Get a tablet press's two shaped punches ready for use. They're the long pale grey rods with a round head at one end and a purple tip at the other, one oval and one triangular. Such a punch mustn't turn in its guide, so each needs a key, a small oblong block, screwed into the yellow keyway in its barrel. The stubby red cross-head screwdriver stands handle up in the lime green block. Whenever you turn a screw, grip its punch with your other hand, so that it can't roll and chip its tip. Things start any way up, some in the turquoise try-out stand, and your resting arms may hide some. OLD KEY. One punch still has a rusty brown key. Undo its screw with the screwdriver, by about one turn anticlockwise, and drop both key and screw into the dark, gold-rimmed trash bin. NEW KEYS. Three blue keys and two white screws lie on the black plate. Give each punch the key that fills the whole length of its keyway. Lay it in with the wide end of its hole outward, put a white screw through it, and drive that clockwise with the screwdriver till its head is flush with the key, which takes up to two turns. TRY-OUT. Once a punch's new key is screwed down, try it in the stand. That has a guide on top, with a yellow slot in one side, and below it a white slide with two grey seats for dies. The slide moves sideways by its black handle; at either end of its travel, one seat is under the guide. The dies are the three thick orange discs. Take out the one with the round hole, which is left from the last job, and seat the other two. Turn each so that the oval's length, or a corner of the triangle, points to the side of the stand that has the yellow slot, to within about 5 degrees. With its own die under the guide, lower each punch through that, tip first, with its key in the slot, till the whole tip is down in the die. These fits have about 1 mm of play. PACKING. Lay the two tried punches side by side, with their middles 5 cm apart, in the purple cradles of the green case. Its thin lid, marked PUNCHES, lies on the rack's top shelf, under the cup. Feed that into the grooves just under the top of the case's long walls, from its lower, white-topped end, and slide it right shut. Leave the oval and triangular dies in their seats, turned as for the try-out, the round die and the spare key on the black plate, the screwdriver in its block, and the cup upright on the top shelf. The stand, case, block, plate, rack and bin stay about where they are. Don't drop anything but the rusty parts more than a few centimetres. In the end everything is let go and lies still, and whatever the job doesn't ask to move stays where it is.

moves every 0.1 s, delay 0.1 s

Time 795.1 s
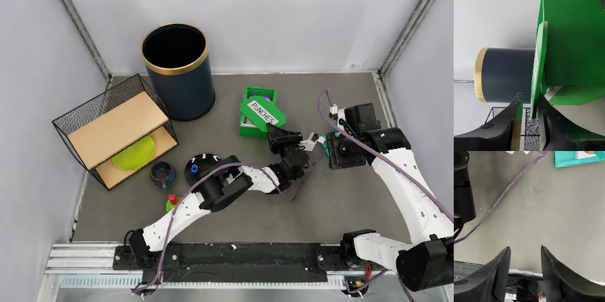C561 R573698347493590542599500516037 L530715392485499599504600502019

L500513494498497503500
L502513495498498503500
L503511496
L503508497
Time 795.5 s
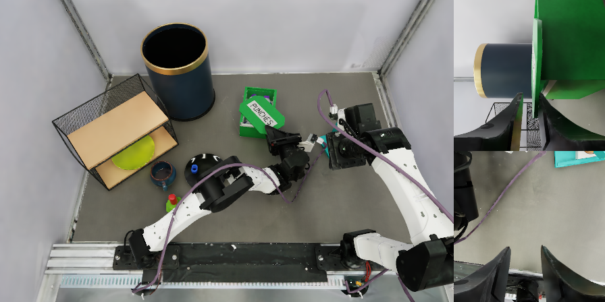C561 R573698347493590542599500516037 L530717391482500598500600500019

L502502499
hold
L500497502
L499498501
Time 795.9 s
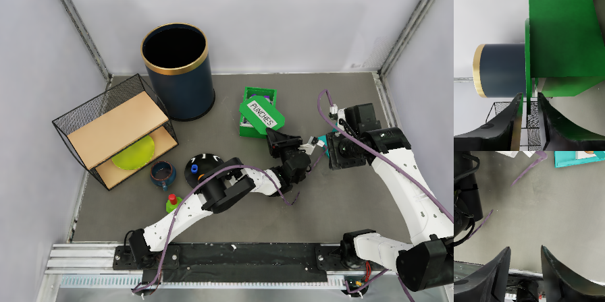C561 R573698347493590542599500516037 L531718390482500598499600500019

hold
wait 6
L504499502500498499500
L508499502500496499500
L513499503500495499500
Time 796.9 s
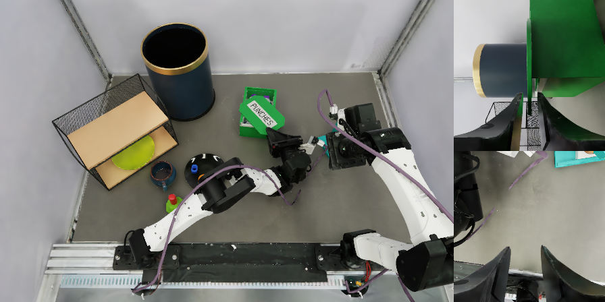C561 R573698347493590542599500516037 L531717390481500598501600500019

L515502503500494501500
L515507502498494503500
L515509502498494504500
L513507504497495505500
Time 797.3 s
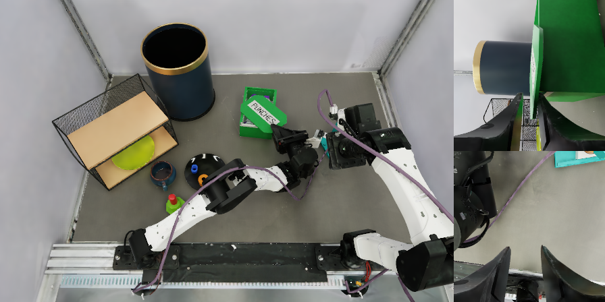C561 R573698347493590542599500516037 L535716392474499597505600502019

L512505506498496505500
L509505508497498505500
L506506510498498505500
L503506510497498506500
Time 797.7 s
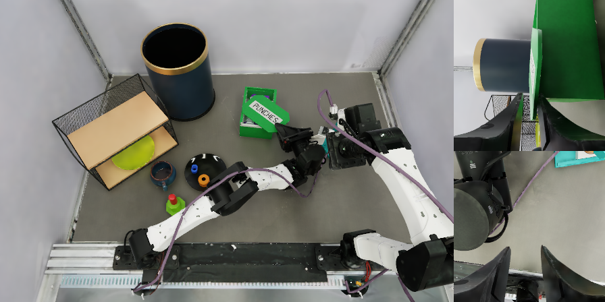C561 R573698347493590542599500516037 L539716394472500596505600502019

L503506510498498505500
L502506510497498505500
L501505512498498505500
L499505510498498505500
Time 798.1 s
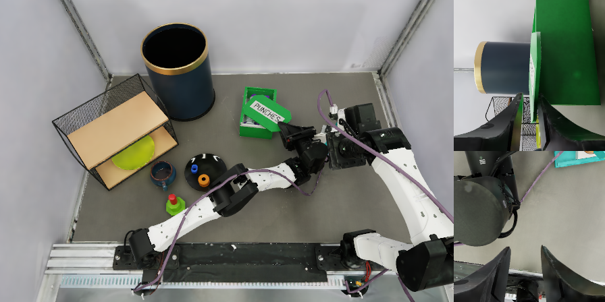C561 R573698347493590542599500516037 L541716395471500596504600502019

L498506508498498504500
L497507505497499505500
L498505503498499505500
L498504503498499504500
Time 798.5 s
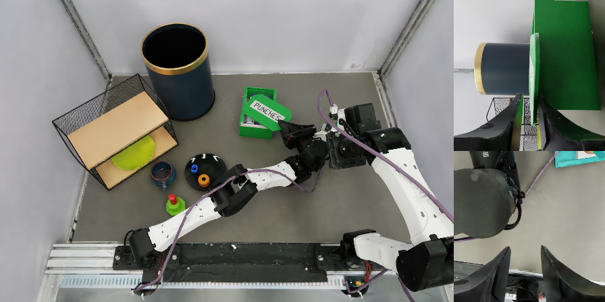C561 R573698347493590542599500516037 L541717397471500596503600501019

L498503503499499503500
L498504503
L498504502
L498503501
